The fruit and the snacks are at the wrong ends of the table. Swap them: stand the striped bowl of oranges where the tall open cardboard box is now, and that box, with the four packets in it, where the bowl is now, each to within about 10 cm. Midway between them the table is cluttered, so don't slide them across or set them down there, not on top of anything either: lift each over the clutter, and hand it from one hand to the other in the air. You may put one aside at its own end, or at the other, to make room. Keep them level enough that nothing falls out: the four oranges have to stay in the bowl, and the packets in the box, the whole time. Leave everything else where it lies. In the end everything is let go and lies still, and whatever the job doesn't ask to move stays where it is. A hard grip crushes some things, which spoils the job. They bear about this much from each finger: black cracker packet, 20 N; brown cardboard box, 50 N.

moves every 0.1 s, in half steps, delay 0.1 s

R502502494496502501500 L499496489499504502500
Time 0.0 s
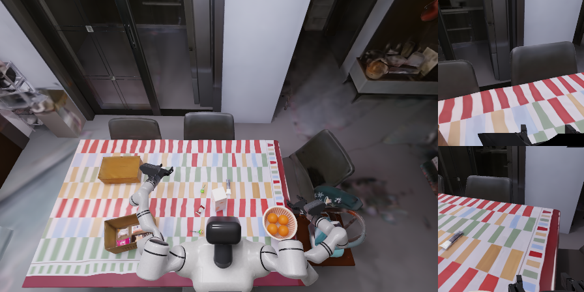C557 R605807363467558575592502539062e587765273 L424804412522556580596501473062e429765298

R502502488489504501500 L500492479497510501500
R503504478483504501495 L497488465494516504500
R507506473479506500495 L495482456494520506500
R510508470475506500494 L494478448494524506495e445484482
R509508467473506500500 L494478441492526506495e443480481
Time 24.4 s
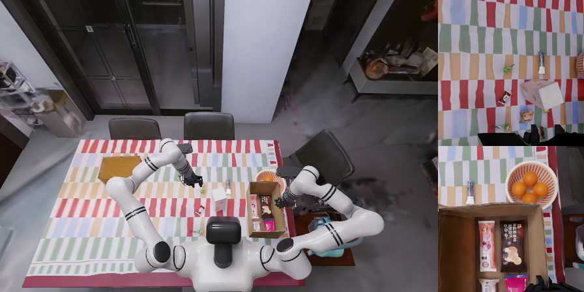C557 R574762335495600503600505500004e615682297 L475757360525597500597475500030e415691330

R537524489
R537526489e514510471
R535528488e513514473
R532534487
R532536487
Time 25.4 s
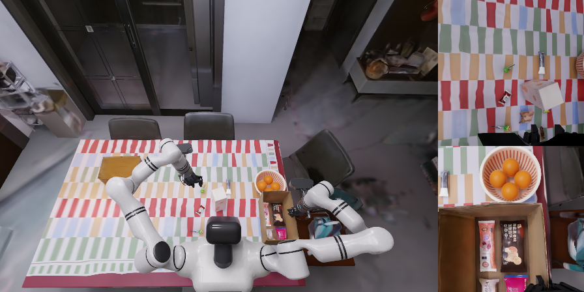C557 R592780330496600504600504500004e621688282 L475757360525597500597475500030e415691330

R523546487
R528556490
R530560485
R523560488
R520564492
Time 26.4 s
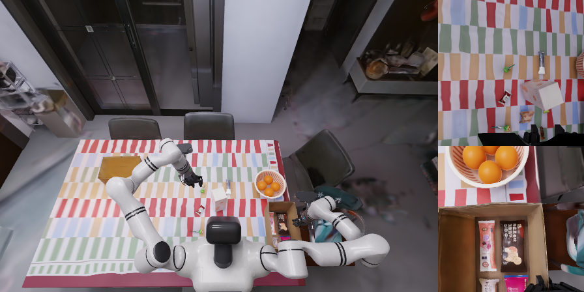C557 R602804325496600503600504499004e624703277 L475757360525597500597475500030e415691330

R496526501
R497528497
R497516501
R497512503
R497514503
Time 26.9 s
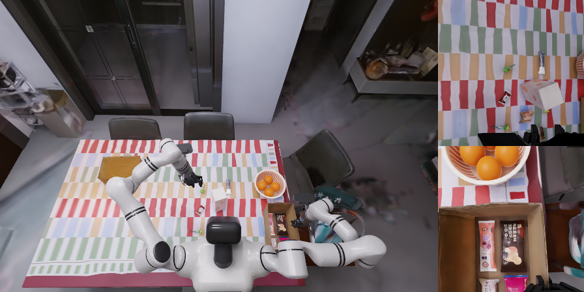C557 R602809325496600503600504499004e624708277 L475757360525597500597475500030e415691330

R497514501
R497512503
R497512503
R495512503
R497512503
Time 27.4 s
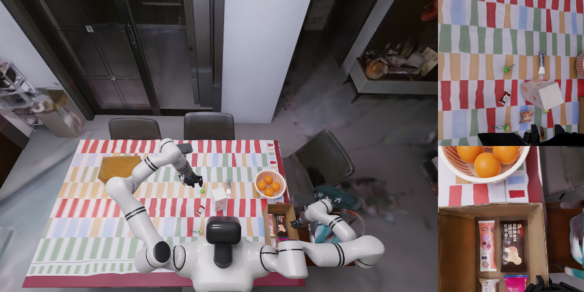C557 R602812325496600503600504499003e624710277 L475757360525597500597475500030e415691330

R497508503
R497504503
R497500503
R497500503
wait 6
R500502500
R500504500
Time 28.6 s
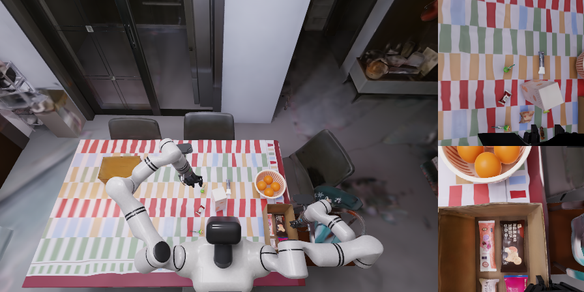C557 R602814326496600503600504499003e624711278 L475757360525597500597475500030e415691330

R501504498500498500537
R501502498500498500537
R501502498498500499529
R501502498498502499509
hold
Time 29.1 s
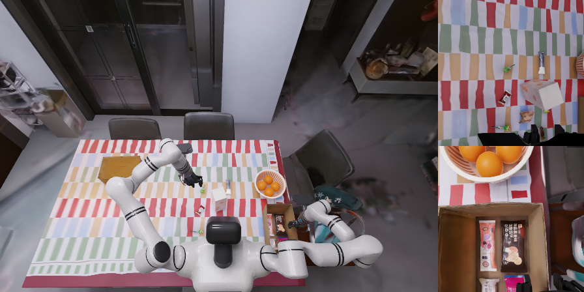C557 R602814326496600503600504500039e624711278 L475757360525597500597475500030e415691330

hold
hold
R503482497
R503464497
R504440499
R505424497
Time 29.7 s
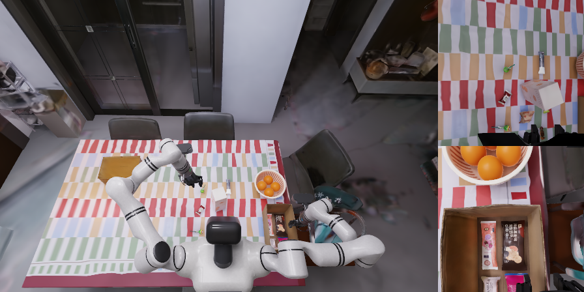C557 R602809326495600503600505499039e624708278 L475757360525597500597475500030e415691330

R505424516502508501500
R505432535501516503500
R500458559502524507500
R495480572501526509500
R491496573501526509500e498540550
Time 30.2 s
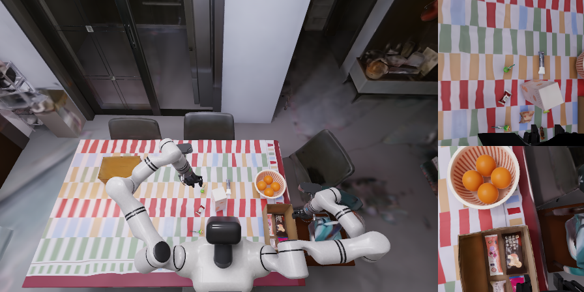C557 R603794334493600505599508486039e623700281 L475757360525597500597475500030e415691330

R486498575503526509500e495540549
R488500549502516507500
R490500549502516507495
R493500561501524509495
R491498547503514505500
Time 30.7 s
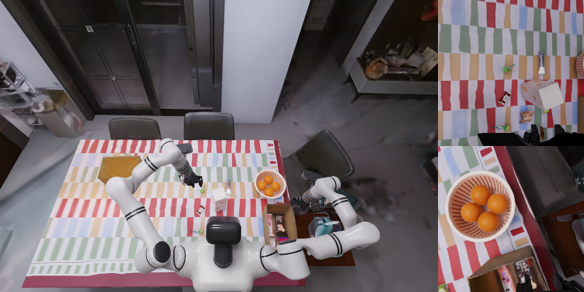C557 R602794349488599508593514466037e622707291 L475757360525597500597475500030e415691330

R489498547503514505500
R493500559501524509500
R491500573503526509500
R487500572503524509500
R488510568503524509494
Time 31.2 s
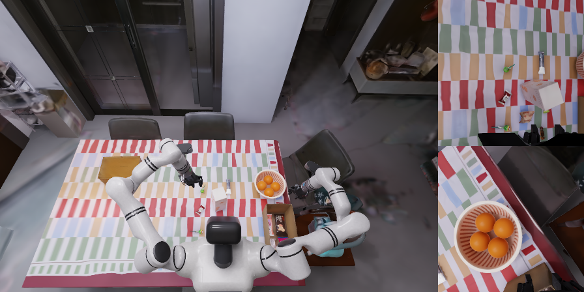C557 R601794364484598513583521448035e619711301 L475757360525597500597475500030e415691330

R491522566502524507494
R490542543501514504500
R488548525501506503500
R494548511
R497538510501502503500
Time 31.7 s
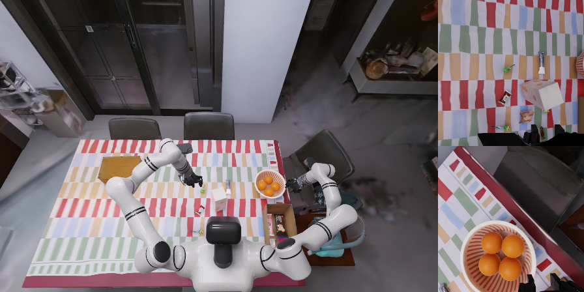C557 R600803375482597517574525437029e614717309 L475757360525597500597475500030e415691330

R496524507e492524504
R497520503
R498522499
R499520497
R501516498
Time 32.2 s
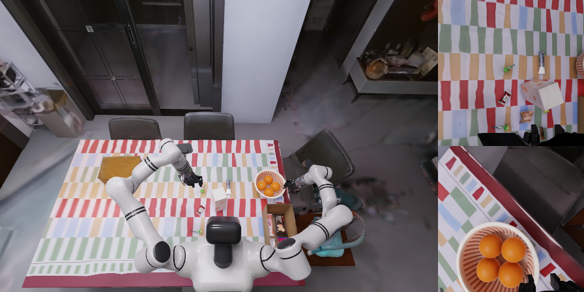C557 R600809377481597517573526437029e612722310 L475757360525597500597475500030e415691330

R500514500
R500512500
R500512500
R500514500
R500510500
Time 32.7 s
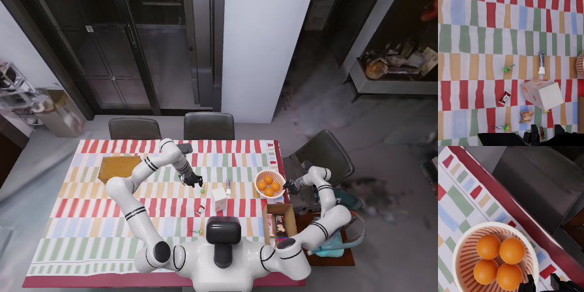C557 R600812376481597517573526437029e612724310 L475757360525597500597475500030e415691330

hold
hold
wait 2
R496504499500504500500
R495508496500508500500
R489522494500512500500
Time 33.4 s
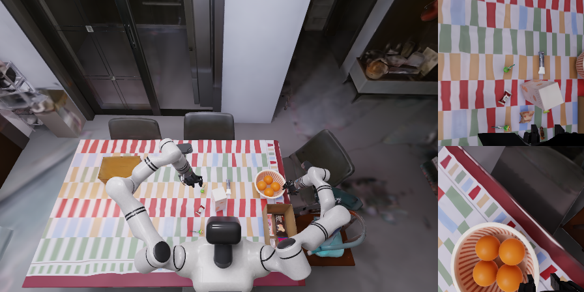C557 R599813376481597518572526436029e611725310 L475757360525597500597475500030e415691330

R487532496500514500500
R485548499500510500500
R486558504
R485556506
R487548508
